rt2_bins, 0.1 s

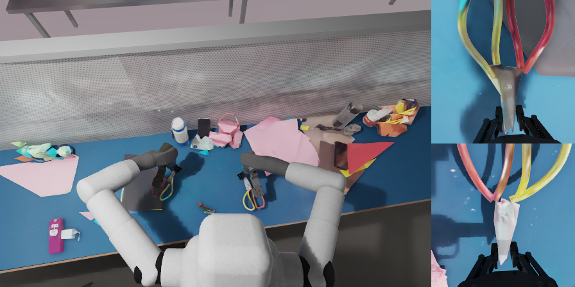R 399 -105 48, 0 0 -100, -43 90 0, 18. L 420 265 62, 0 0 -100, 43 91 0, 20. Camera 56 57 1256, 40 0 -92, 2 -100 1

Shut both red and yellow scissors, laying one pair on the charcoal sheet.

0 128 132 128 128 128 129 255 127 133 128 128 128 131 255
